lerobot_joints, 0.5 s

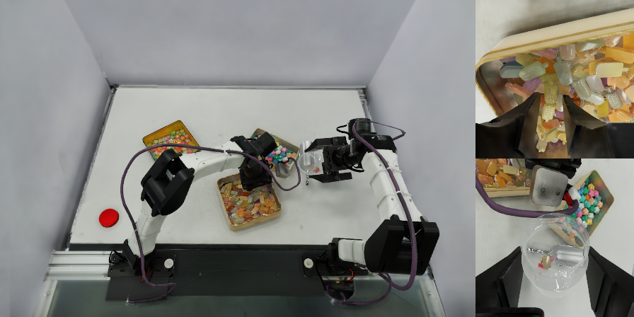R joints -4 74 64 -60 -19 78, 274 -233 173, 35 31 -88, 90 14 41, 73. L joints -52 122 95 -48 8 30, 264 -41 37, 4 -27 -96, -99 -12 0, 25. Camera -175 10 943, 52 -1 -86, 0 -100 1
{"right_j1.pos": -3.9, "right_j2.pos": 73.7, "right_j3.pos": 63.7, "right_j4.pos": -59.7, "right_j5.pos": -19.0, "right_j6.pos": 78.0, "right_grip.pos": 84, "left_j1.pos": -51.9, "left_j2.pos": 121.9, "left_j3.pos": 94.8, "left_j4.pos": -48.5, "left_j5.pos": 8.3, "left_j6.pos": 29.6, "left_grip.pos": 29}

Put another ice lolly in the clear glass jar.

{"right_j1.pos": -3.9, "right_j2.pos": 73.7, "right_j3.pos": 63.7, "right_j4.pos": -59.7, "right_j5.pos": -19.0, "right_j6.pos": 78.0, "right_grip.pos": 37, "left_j1.pos": -51.9, "left_j2.pos": 123.1, "left_j3.pos": 94.8, "left_j4.pos": -48.4, "left_j5.pos": 8.1, "left_j6.pos": 29.6, "left_grip.pos": 27}
